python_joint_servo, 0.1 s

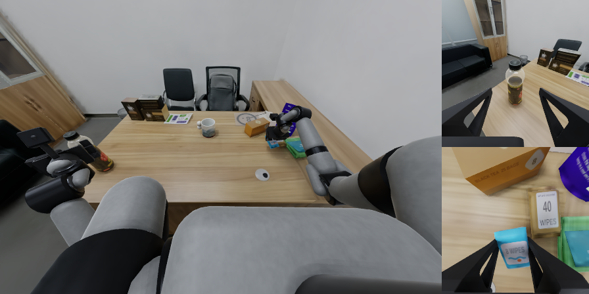R joints -20 19 -2 -98 45 86 19, 591 -227 79, 40 6 -92, 11 -99 -1, 49. L joints 25 13 70 -142 37 52 -1, 349 580 231, 73 66 -21, 67 -74 0, 88. Torso joints 602. Base. Camera 63 61 553, 69 0 -72, 1 -100 1
right.servo_j([-0.354, 0.326, -0.032, -1.706, 0.788, 1.504, 0.340])
right.gripper.move(0.049)
left.servo_j([0.440, 0.224, 1.218, -2.480, 0.645, 0.908, -0.022])
left.gripper.move(0.088)
torso.move(0.602)
base.move(0.000, 0.000, 0.000)

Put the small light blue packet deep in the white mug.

right.servo_j([-0.316, 0.373, -0.099, -1.862, 0.791, 1.375, 0.293])
right.gripper.move(0.006)
left.gripper.move(0.089)
